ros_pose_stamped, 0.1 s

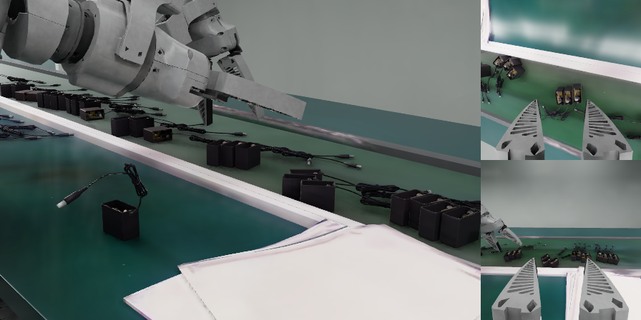R 342 -248 184, 93 3 -36, 3 -100 0, 119. L 544 51 96, 25 -18 -95, -18 96 -23, 112. Camera -120 -776 303, 61 74 -26, 77 -64 0
right_pose: {position: {x: 0.3420, y: -0.2475, z: 0.1839}, orientation: {x: -0.825, y: -0.010, z: -0.565, w: 0.009}}
right_gripper: {position: 0.1188}
left_pose: {position: {x: 0.5438, y: 0.0506, z: 0.0963}, orientation: {x: -0.102, y: 0.982, z: -0.105, w: 0.118}}
left_gripper: {position: 0.1121}

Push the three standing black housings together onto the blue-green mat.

left_pose: {position: {x: 0.5498, y: 0.0536, z: 0.0943}, orientation: {x: -0.101, y: 0.981, z: -0.104, w: 0.129}}
left_gripper: {position: 0.1129}
